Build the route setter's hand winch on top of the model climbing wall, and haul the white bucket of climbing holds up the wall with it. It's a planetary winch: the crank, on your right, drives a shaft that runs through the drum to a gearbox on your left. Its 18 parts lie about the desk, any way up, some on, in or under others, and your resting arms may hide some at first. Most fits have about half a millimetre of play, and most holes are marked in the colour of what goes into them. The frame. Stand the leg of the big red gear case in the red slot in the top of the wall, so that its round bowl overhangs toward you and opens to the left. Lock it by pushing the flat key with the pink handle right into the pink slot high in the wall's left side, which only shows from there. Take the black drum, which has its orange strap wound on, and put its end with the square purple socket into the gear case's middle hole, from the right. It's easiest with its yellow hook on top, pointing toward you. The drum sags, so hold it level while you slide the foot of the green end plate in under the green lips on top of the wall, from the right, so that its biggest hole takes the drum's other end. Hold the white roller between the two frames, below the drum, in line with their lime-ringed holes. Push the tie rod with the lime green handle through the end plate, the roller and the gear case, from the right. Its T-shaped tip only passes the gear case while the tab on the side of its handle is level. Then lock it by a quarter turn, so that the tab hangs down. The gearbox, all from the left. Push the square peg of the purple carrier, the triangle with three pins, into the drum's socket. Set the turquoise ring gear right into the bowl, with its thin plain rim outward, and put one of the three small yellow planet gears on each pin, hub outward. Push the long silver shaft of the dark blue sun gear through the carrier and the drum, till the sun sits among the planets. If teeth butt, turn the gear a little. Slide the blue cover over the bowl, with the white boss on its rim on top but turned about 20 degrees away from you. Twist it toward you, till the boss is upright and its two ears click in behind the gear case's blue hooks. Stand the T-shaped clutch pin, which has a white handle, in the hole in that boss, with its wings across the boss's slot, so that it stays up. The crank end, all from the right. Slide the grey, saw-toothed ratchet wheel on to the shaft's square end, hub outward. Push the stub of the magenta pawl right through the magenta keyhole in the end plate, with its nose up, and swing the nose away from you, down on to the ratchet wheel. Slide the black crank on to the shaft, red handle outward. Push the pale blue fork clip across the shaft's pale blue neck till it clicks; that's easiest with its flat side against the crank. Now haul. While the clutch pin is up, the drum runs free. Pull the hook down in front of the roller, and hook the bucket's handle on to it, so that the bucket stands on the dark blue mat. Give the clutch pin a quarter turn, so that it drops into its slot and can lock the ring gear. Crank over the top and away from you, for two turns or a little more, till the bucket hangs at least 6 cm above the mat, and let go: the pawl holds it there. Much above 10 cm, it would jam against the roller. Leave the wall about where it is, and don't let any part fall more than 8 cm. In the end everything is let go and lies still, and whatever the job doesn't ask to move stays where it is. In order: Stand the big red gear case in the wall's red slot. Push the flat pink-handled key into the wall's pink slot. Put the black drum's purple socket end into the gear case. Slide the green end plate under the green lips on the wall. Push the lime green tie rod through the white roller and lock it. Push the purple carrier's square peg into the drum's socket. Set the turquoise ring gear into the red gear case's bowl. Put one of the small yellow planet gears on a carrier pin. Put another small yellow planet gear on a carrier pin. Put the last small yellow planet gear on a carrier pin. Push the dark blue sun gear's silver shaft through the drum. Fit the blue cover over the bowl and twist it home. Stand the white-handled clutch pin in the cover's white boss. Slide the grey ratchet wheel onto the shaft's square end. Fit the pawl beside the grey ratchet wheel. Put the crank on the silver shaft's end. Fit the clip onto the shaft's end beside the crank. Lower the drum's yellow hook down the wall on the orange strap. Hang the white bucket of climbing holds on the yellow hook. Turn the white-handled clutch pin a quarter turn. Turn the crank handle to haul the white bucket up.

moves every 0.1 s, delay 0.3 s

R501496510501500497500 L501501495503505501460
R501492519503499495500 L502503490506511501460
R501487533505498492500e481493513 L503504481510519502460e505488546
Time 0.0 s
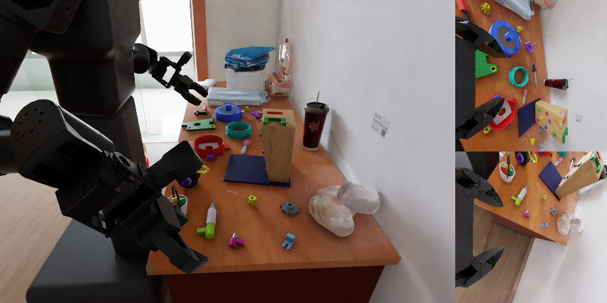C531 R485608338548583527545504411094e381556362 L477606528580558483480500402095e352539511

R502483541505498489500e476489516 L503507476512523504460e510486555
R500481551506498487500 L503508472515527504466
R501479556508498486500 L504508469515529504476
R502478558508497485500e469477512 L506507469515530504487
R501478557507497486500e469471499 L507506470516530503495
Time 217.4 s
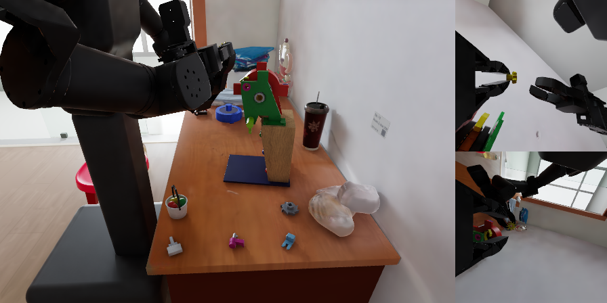C531 R493536435530501595592473471048e435506312 L501537457546419462558559444016e436548546

R491562471500526516500 L531522548513491496500e496491509
R491557475500524514500 L539527534516489495500e503501498
R491552478500521513500 L544532522518487495500
R493539485500516510500 L540528500516489495500
R494527490500511507500 L535523486513491496500
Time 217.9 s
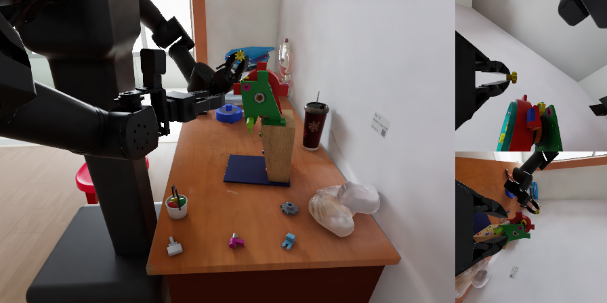C531 R491563417568512572573492433048e428507311 L514547481546425453568564464016e435541553

R497514496500505503500 L521514480508495498500
R498505499 L509508482504498499500
L503503490
L501502496
hold
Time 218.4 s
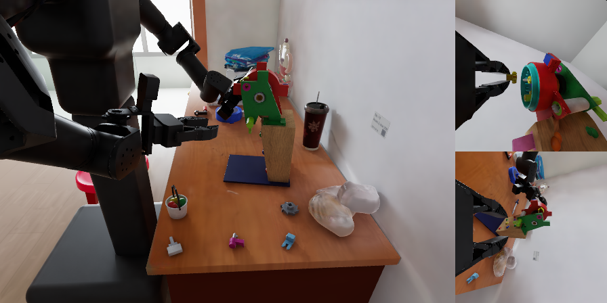C531 R489578410580521556557500418048e429515313 L529558478550433444575565489016e441545546

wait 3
L500501497
L500501494499500499500
L499501494
L499501495
L499501497
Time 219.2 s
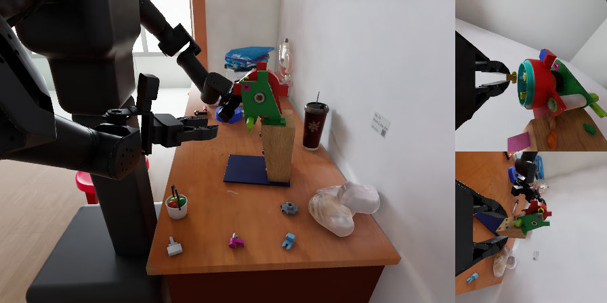C531 R489578410580521556558500418048e429515313 L530559475549433444576564490016e442546544

L499501496
L498501494
L497501492e495507496
L498501494e495506496
hold
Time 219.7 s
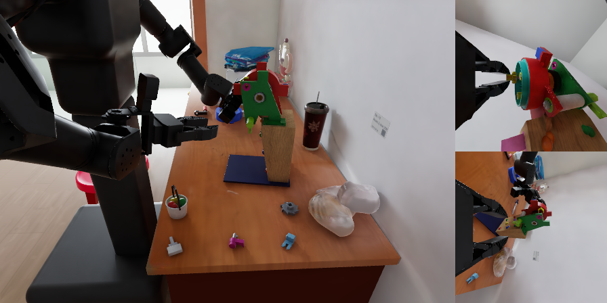C531 R489578410580521556558500418048e429515313 L530559474549433444576564490016e443547542

hold
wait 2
L500501499502500506500
L501501498503501512500
L498501498502502509500
L498501498500501505500
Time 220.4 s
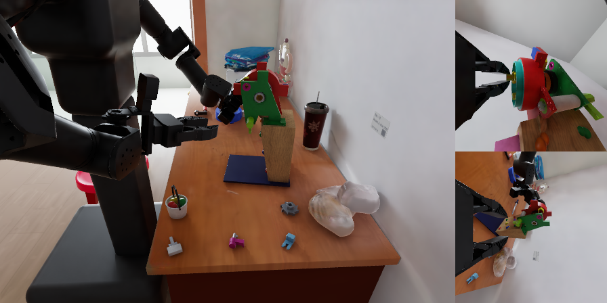C531 R489578410580521556558500418048e429515313 L530559472550434444575565490016e441549542

L498500498499500498500
L498500499499500493500
L498501498499500489500
L499499499499500487500
L500499498499500488500
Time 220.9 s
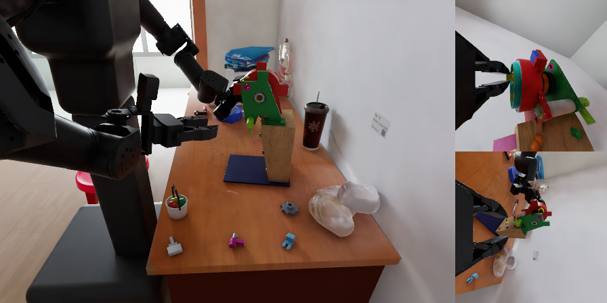C531 R489578410580521556558500418048e429515313 L529559471554439443570571490016e440547545

L501499498499500490500
L501500498500499496500
L501500498501499501500
L501500499501500507500
L500501501502500511500
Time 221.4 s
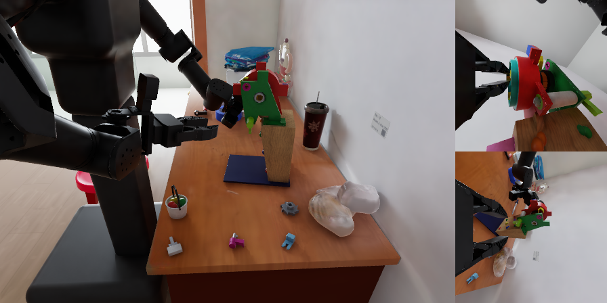C531 R489578410580521556558500418048e429515313 L529559469541428444582556489016e443551537

L499501501501500507500e489497512
L498500501e493502503
hold
hold
hold
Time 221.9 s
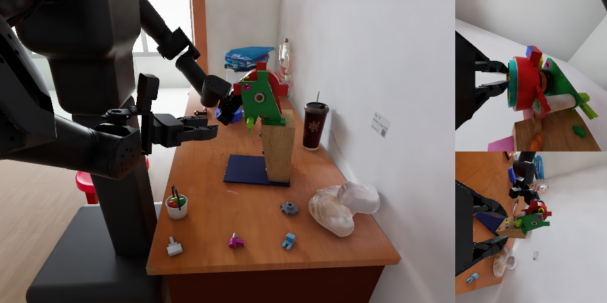C531 R489578410580521556558500418048e429515313 L529559469549434443576565490016e441549541

hold
L500500499501501505500
L501501499502501511500
L499501500502500508500
L498501499501500504500
L498501499500500498500
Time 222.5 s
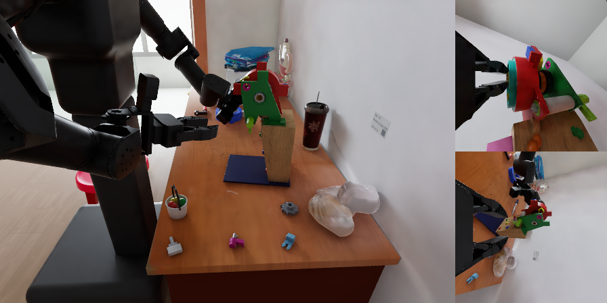C531 R489578410580521556558500418048e429515313 L530559469553439442570570491016e440549542

L498501500499500493500
L499500499498500489500
L499500499499500487500
L500500499499500488500
L501500499499500490500
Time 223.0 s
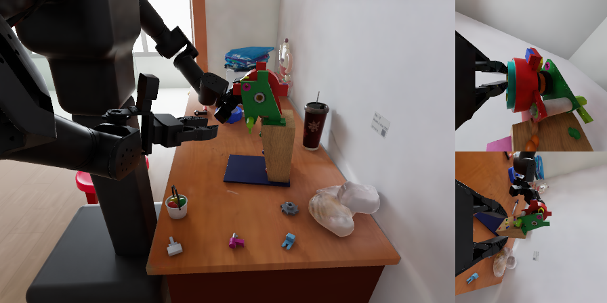C531 R489578410580521556558500418048e429515313 L529559468551436442573567490016e440549543

L501500498500500496500
L502500499501499502500
L501501500502500507500
L500502500502500511500
L499501500501500507500
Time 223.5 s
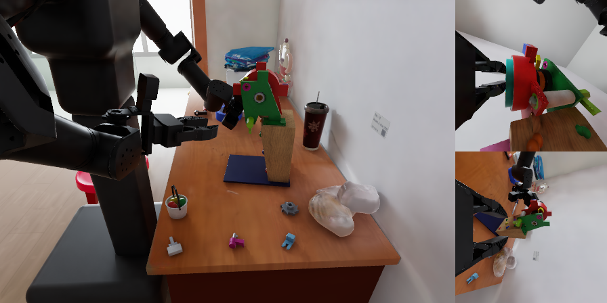C531 R489578410580521556558500418048e429515313 L529559467541429443582556489016e443552535

L498500500
hold
hold
L499501500500500501514
L499501500500500501508
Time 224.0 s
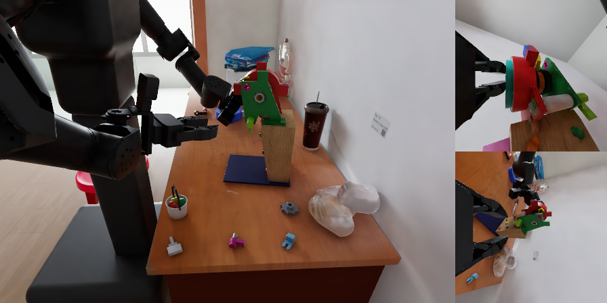C531 R489578410580521556558500418048e429515313 L529559467548434442576564490016e441550540

L499501501500500500505
hold
hold
hold
hold
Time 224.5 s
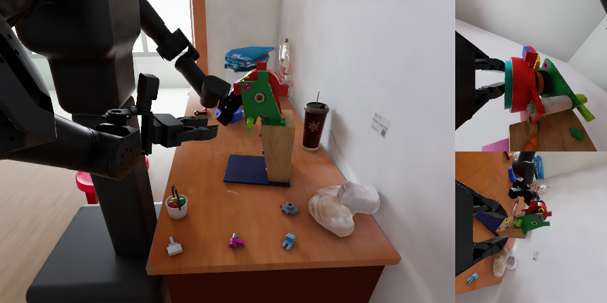C531 R489578410580521556558500418048e429515313 L529559467548434442576564490024e441550540

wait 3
L496506505
L492511510
L491521519501499504500
L490526524501499508500
L495535534501497518500
L499540540500496526500
L502539541500496529500
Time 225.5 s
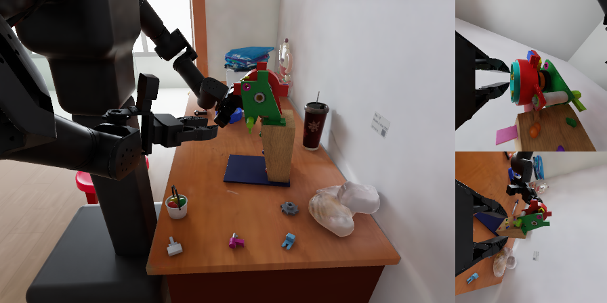C531 R489578410580521556558500418048e429515313 L526566475552437443573568492024e437549544

L504536539501495530500
L505534538501495530500
L505534538500495530500
L506533538500495530500
L507532538501495530500
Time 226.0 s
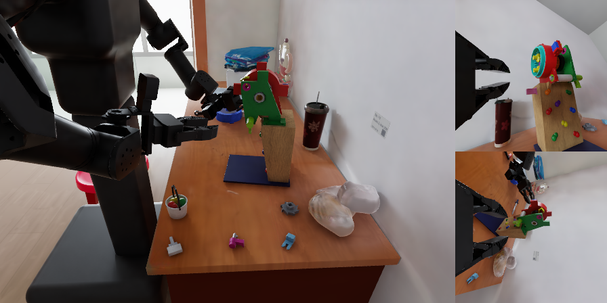C531 R489578410580521556558500418048e429515313 L528585495580470448533594497024e429541555

L509530538501495529500
L509529539500495528500
L509530540501494528500
L511530541501494528500
L511524535500495525500e514492501
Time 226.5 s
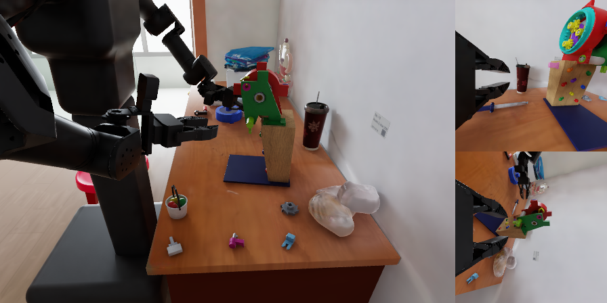C531 R489578410580521556558500418048e429515313 L530607517587526458470595498024e426528564

L511520532501495521500e516495498
L508515522501497515500
L506511514500498511500
L504505505500500506500
L504499500
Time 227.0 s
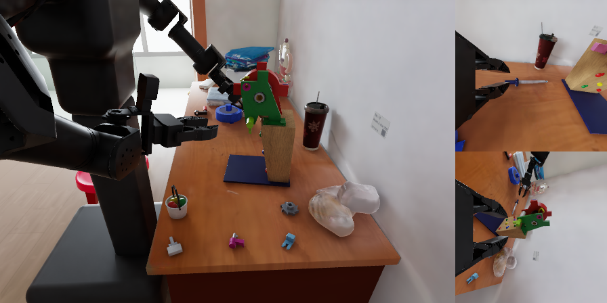C531 R489578410580521556558500418048e429515313 L533621534572561466434575495024e429524566

L502499497
L501500497
L501499496
L501499497
L501499497
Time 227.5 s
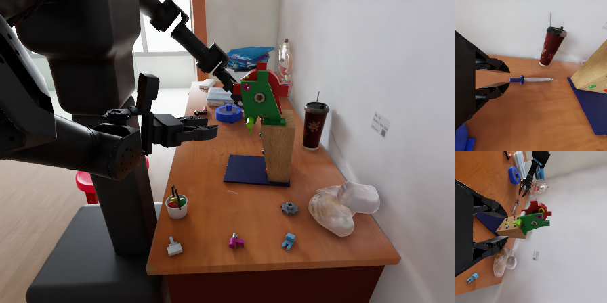C531 R489578410580521556558500418048e429515313 L534623538567566467429570494024e431524565

L500500498
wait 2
L505506497
L509511495
L512516495
L513518497
